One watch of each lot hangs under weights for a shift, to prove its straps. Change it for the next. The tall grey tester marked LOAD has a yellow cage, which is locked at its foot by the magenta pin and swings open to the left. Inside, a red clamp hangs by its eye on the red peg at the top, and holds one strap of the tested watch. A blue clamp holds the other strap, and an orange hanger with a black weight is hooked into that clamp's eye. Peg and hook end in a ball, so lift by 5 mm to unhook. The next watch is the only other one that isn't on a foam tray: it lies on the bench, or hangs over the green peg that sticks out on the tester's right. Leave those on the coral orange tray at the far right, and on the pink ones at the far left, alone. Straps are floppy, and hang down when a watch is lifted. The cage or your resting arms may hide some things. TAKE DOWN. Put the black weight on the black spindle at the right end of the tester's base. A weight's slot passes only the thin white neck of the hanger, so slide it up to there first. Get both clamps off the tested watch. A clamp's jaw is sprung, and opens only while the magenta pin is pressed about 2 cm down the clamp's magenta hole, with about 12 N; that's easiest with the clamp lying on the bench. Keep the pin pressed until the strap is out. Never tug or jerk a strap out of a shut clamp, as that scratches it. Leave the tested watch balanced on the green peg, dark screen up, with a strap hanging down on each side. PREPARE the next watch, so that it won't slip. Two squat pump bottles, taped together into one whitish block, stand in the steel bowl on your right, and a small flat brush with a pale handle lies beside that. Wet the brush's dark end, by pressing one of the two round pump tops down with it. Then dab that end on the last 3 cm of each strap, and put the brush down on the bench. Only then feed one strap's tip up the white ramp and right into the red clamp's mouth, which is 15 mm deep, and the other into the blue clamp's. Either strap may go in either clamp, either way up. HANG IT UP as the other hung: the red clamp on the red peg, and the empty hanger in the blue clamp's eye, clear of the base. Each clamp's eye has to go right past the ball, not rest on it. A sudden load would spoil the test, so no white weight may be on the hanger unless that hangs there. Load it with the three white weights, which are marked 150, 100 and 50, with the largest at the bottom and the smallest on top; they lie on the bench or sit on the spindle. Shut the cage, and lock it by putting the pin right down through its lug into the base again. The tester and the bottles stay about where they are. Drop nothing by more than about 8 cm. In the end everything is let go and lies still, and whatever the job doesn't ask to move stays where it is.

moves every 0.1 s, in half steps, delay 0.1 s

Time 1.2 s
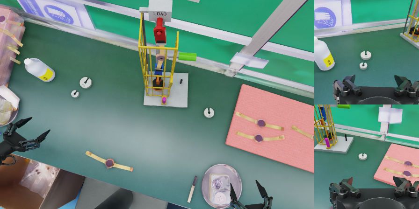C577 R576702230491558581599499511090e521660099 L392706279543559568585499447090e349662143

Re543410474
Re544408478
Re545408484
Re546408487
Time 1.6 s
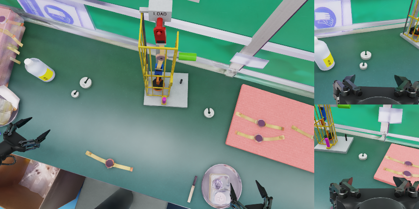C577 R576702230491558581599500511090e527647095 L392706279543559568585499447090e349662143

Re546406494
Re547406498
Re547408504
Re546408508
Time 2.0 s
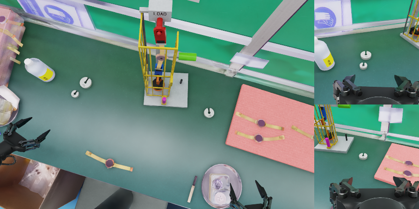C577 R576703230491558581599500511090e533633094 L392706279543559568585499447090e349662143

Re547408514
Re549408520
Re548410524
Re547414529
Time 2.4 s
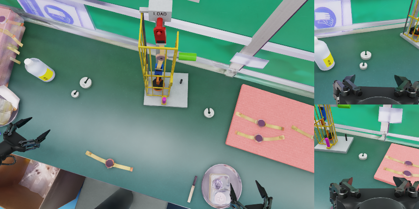C577 R576703230491558581599500511090e540620096 L392706279543559568585499447090e349662143

Re546416533
Re546416539
Re545418544
Re544420548
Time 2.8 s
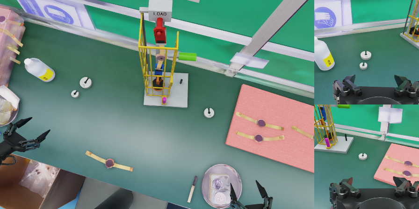C577 R576702230491558581599500511090e546607100 L392706279543559568585499447090e349662143

Re545422552
Re542426557
Re542428561
Re541430566
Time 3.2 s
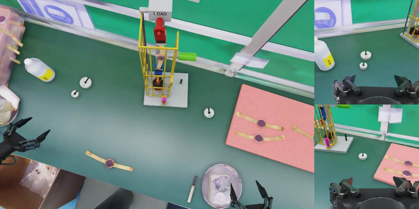C577 R576702230491558581599500511090e553596107 L392706279543559568585499447090e349662143

Re534444557
hold
R501498504
R502496506
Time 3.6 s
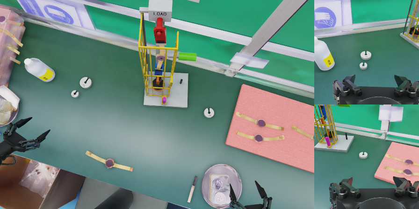C577 R576703230491559581599500511090e557589114 L392706279543559568585499447090e349662143

R501496504
hold
hold
hold
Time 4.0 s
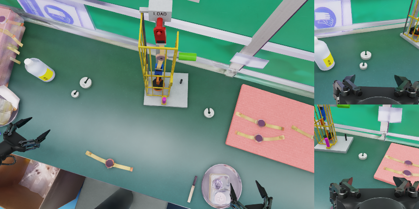C577 R576703230492558581599500510090e557588116 L392706279543559568585499447090e349662143

hold
hold
hold
L529504507498502501460
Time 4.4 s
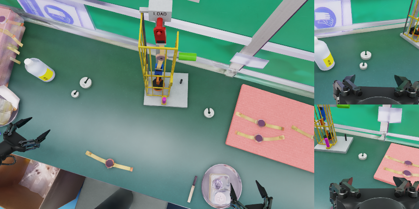C577 R576703230492558581599500510090e558587116 L392706279543559568585499447090e349663144

L558510513497504503460
L577506516499508502460
L552502509500506500474e465502532
L550502509500504500486e461500538
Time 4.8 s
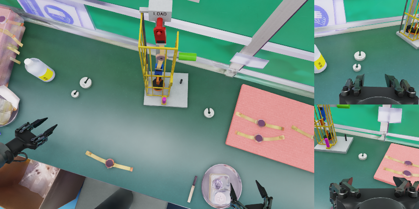C577 R576703230492558581599500510090e558587116 L402708281544561566584499445044e346666150

L561512510497506503495
L578508514498508501500
L547508506499506502500
L549508503497506503500e442480582
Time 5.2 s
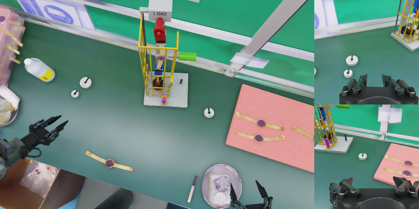C577 R576703230492558581599500510090e558587116 L412710284545563564582500443035e333664164

L561510512497504503500e435482617
L576510512499508502500
L547508506498506501500
L546508508498506501500e482498588
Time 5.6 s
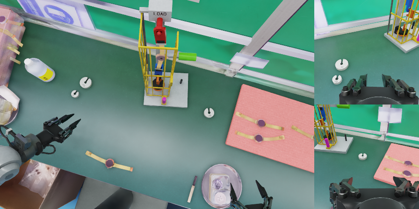C577 R576703230492558581599500510090e558587116 L424711286546564561580500441035e324663184

L558512513497504503500e485502618
L571512516497506505500
L548508508499506502500
L546508508501506502500e510506576
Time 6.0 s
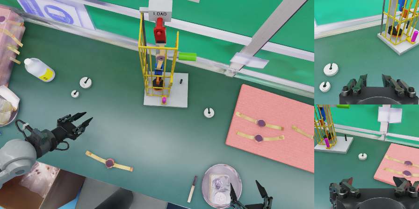C577 R576703230492558581599500510090e558587116 L435713288546567559579500438035e323665204

L558512513499504502500e519510601
L571510518497506503500
L547506512499506502500
L547506512499504502500e526508565
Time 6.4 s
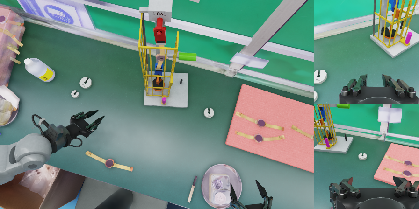C577 R576703230492558581599500510090e558587116 L446715290547568556577500436035e328668220

L558512513497504503500e538508585
L571510518499506502500
L542508511
L544508511499504502500e534502555
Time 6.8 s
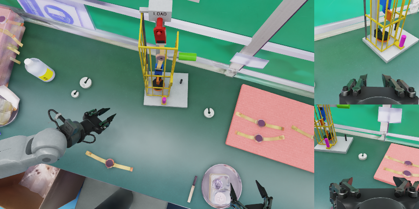C577 R576703230492558581599500510090e558587116 L456717293547570554575500434035e334671233

L558512515497506503500e547500572
L572508520499506502500
L541508514
L542510511499504502500e538496548
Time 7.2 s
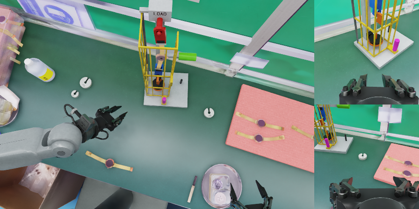C577 R576703230492558581599500510090e558587116 L469719295548571551573500431035e345673245

L556512516499504504500e553494558
L572510520499504504500
L544508511
L541510514499504502500e536486542
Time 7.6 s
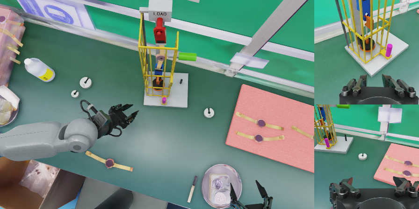C577 R576703230492558581599500510090e558587116 L480721297548573549571501429035e355673255

L556512516497504503500e552482552
L565510518499504502500
L541508514
L530510511499502502500e530478535
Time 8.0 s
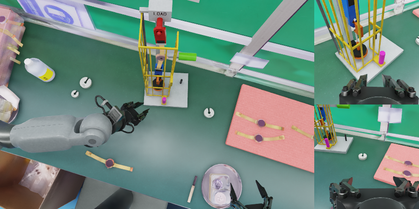C577 R576703230492558581599500510090e558587116 L490723300548574546569500428035e365672262

L534508511499504502500e532468541
L535504513
L525506508
L520506505499502502500e521470530
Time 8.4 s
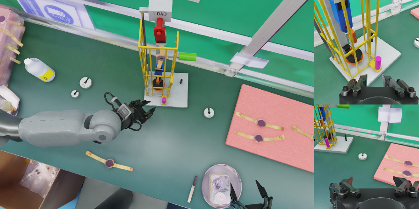C577 R576703230492558581599500510090e558587116 L497724301548575545568501426035e371668268

L518502505e518460536
L513498511
L511504503
L511504501e513468524
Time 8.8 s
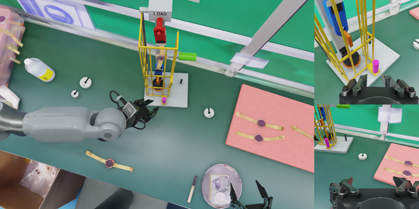C577 R576703230492558581599500510090e558587116 L500724302548576544567501426035e374664272

L513502503e515456531
L510500508501502502500
L507502502
Le504478514
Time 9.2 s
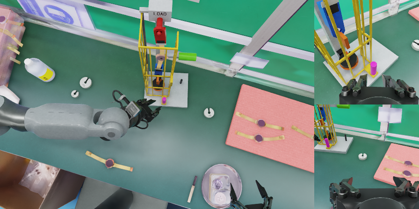C577 R576703230492558581599500510090e558587116 L502725303548576544567500425035e377659276

Le501480512
hold
hold
hold
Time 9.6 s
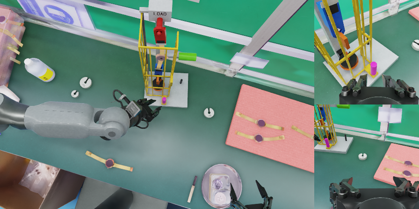C577 R576703230492558581599500510090e558587116 L502725303548576543567501425035e378657277

L514518513
L523534525
L517534524
L510530520e523478515
L512526515e523472516
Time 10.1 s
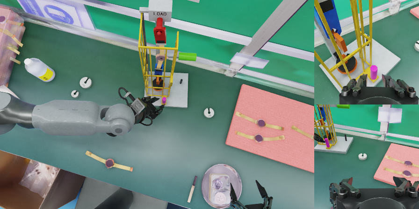C577 R576703230492558581599500510090e558587116 L506730306548576543566500425035e382657278

L511522518
L508516512
L505514511
L505512509e511484509
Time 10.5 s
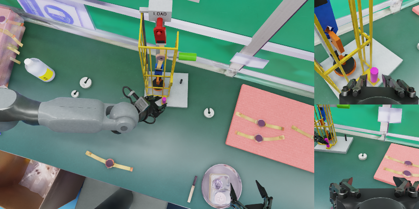C577 R576703230492558581599500510090e558587116 L509734309548576543566500425035e386654280

L504512507e511482509
L504508507
L504508507
L506510507
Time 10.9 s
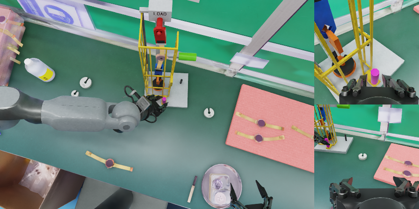C577 R576703230492558581599500510090e558587116 L510736310548576543566500425035e388653281

L504510505
L501506502e505488505
L500504500e504488505
hold
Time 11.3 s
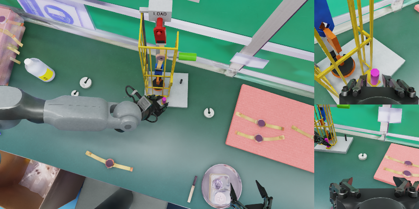C577 R576703230492558581599500510090e558587116 L510738310548576543567500425035e389652281

hold
hold
hold
R500500500500500500482 L498500501500502500465
R500500500500500500482 L498500501500502500465
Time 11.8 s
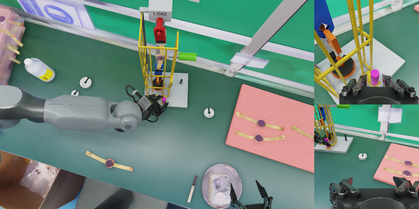C577 R576703230492558581599500510088e558587116 L511737310548576543566500425029e390652282

R500500500500500500487 L499500502500500500477
L500500500500500500484
L500500500500500500484
L499500498500500500484
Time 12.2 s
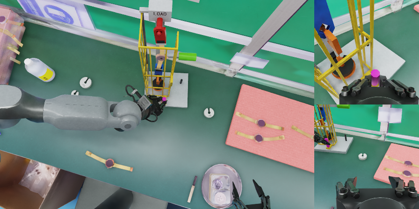C577 R576703230492558581599500510072e558587116 L511737311548576543566500425017e389651282

hold
L500482500
L500466500
L479472491500506500490
L458492482500510500490
L438504479500512500490
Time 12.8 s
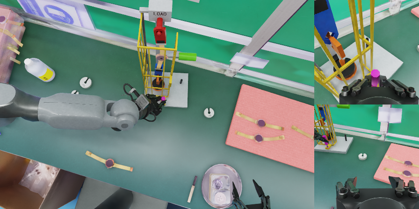C577 R576703230492558581599500510072e558587116 L508733309549576542564500423017e385649282

L430502480500514500490
L447498488500510500490
R481506522 L453498496500508500490
R460512544502502499500 L450496499502510499490e451468497
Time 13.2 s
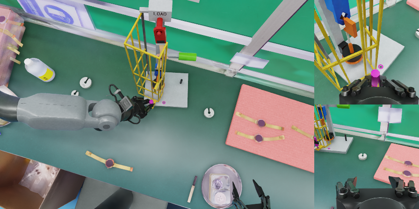C577 R576703230492558581599500510072e558587116 L497734306552577538559500419017e374646281

R442514555 L436500501501510502490e444464492
R459510534 L463500502501506502490
R461508533501500502500 L465498508500506500490
R458512543501504502500 L453498511502512499490
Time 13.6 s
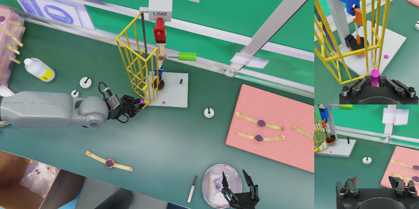C577 R569705239493557582600499508072e562591119 L487733306555577534553500415017e364640280

R439514556 L436500517502510499490
R459510534 L461500511
R459508534502500501500 L467498515500506500490
R460514542 L460498521500512500490
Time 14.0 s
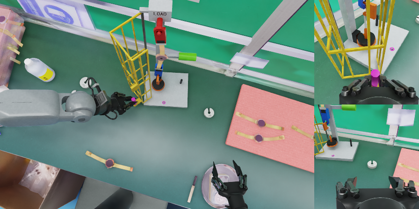C577 R561707247495556582600500506072e568596124 L478733308557576531547500412017e356636277

R438516554501500502500 L443502534501510502490
R458508536 L463502523
R456508535 L468500527501504502490
R458514545502502501500 L463500533500510500490
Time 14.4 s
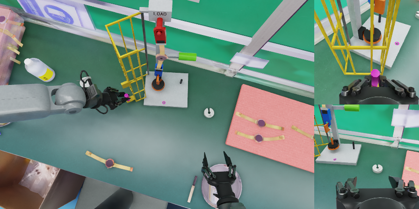C577 R553709255495556583600500505072e572602129 L470733312559576527542500409017e352633275

R441514556 L449500549502508499490
R455510533 L464502535
R458508534501500502500 L472500535501504502490
R458514545 L471500539500510500490
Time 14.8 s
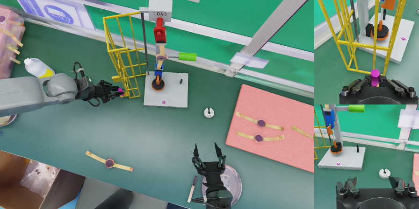C577 R546711264497555584600500503072e579610139 L463733318561576523536500407017e349630274

R436514555501500502500 L463498556502510501490
R456508535 L474500540
R456508535 L481498536502504501490
R458512545502502499500 L486502533500508500490
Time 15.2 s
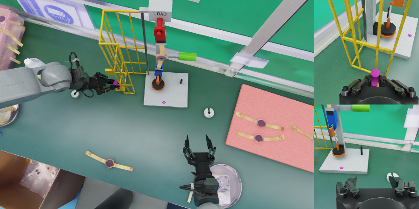C577 R538713272499555584600500501072e583618150 L457733326562576519530500405017e349628274

R443512557 L482500546500506500490
R458508536 L486500533
R461506538502500501500 L491498527502502501490
R461512548 L494500522502506499490
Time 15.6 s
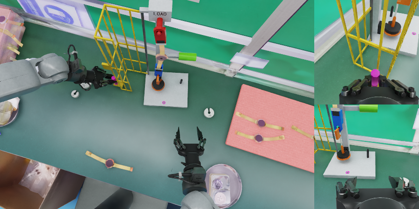C577 R530715279499554584600501501072e585625161 L455733331562576517527500404017e351628276

R441514558 L492498531e507508504
R461508538 L494498522
R462506537502500501500 L498500515500502500490
R461512546 L497502513
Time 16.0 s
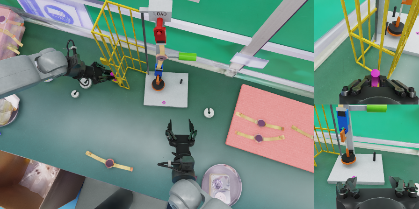C577 R523718288501553585600501499072e584634175 L454733336563576516524500403017e352629276

R443512557502502501500 L495502520500504500490
R462508535 L497502511
R460508536 L499502511
R460514544500502500500 L498502509
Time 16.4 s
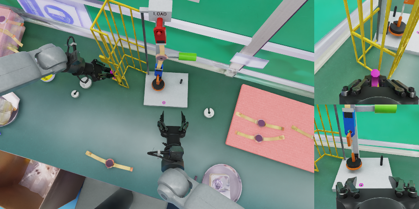C577 R515719296502552585600501497072e581641188 L453733338563576514522500402017e354629277

R450512553 L499500511501502502490
R460508536 L500502506
R471508529502500499500 L500500506
R476508527 L500500506
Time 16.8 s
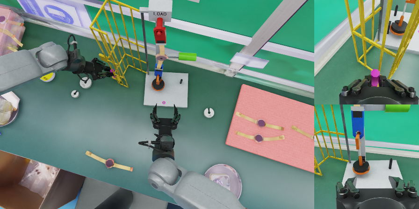C577 R508721304503552585600501496072e577647198 L453733340563576514521500402017e355629278

R474508526502502499500 L500500506500502500490
R479504522 L500500506
R482506517 L500500506
R488504516
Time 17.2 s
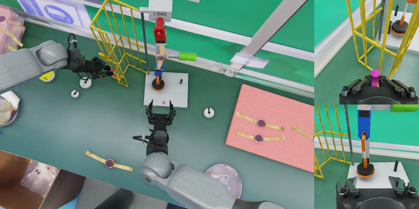C577 R504723309504551586600501495072e573650203 L453733341563576513520500402017e356629278

R491504513 L499500502
R492504510
R494504508
R496504507
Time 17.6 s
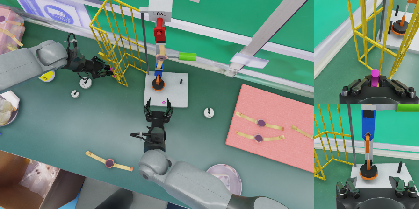C577 R502723311504551586600501495072e572651206 L453733341563576513520500402017e356629278

R494504508 L501500502
R496502507
R499502504
hold
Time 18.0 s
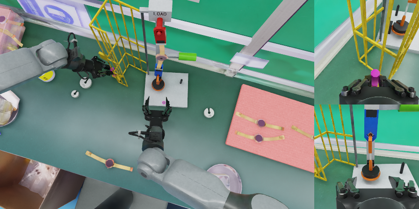C577 R500723312504551586600501495072e571652207 L453733341563576513520500402017e356629279

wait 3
L496478501
L494458500
L468460496
L447476488
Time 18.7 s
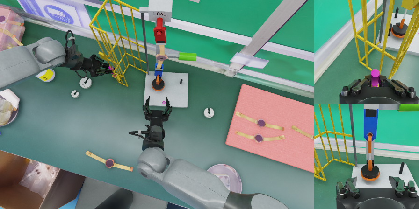C577 R501724312504551586600501495072e571652207 L451729341563576513520500402017e354627278

L440490485
L468494490e472504481
L479494493e479506485
L477494492
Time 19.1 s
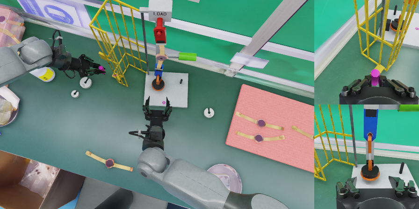C577 R501724312504551586600501495072e571652207 L442726340563577513520501402017e347625273

L469496492
L475496492
L482496495
L486496495
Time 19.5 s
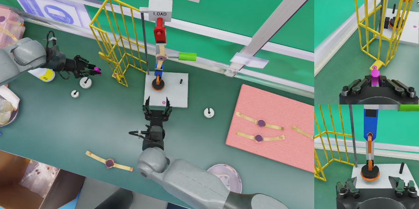C577 R501724312504551586600501495072e571652207 L437726338563576513520500402017e343625271

L487496497
L489496497
L487498497
L488498495
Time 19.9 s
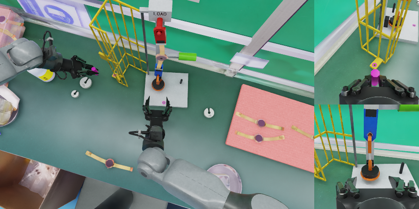C577 R501724312504551586600501495072e571652207 L435725338563576513520500402017e342624270

L491498496
L496498499
hold
hold
